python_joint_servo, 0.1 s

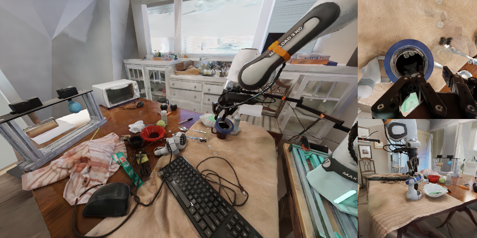R joints -10 -4 0 -149 7 155 39, 477 -78 153, 18 3 -98, 81 56 17, 40. Camera 360 544 498, 46 -73 -51, -85 -52 -2
arm.servo_j([-0.181, -0.072, 0.004, -2.595, 0.123, 2.705, 0.674])
arm.gripper.move(0.040)

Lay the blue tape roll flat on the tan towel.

arm.servo_j([-0.190, 0.008, 0.014, -2.573, 0.073, 2.758, 0.849])
